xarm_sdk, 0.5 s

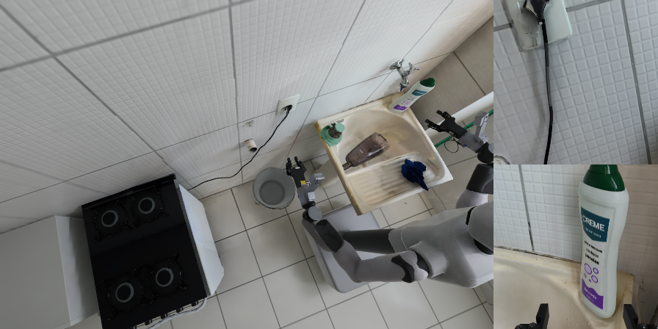R 468 -316 167, 92 27 -27, 28 -96 -1, 70. L 510 372 127, 98 -11 -16, -15 -96 -23, 27. Camera 264 685 1194, 27 -10 -96, -34 -94 0
right.set_servo_cartesian([468.5, -315.6, 167.1, -177.2, -74.6, 13.5])
right.set_gripper_position(850)
left.set_servo_cartesian([509.7, 371.7, 126.8, -124.6, -73.7, -63.2])
left.set_gripper_position(325)

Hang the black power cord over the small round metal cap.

left.set_servo_cartesian([542.6, 400.5, 92.5, -100.1, -68.0, -82.8])
left.set_gripper_position(310)
